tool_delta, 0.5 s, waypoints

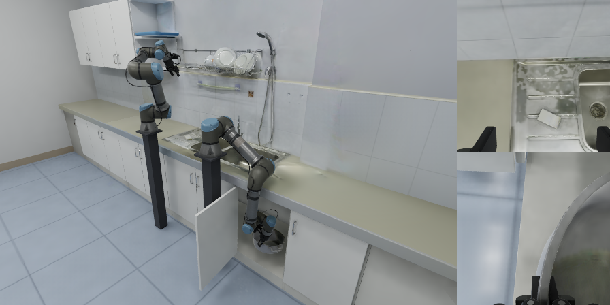R 245 1437 1507, -20 95 24, 58 -8 81, 7. L -484 259 2377, 32 88 36, 75 0 -67, 87. Camera 1600, 0 39 92, 100 0 0

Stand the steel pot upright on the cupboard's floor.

R500507511499501499493 L500500500500500500501
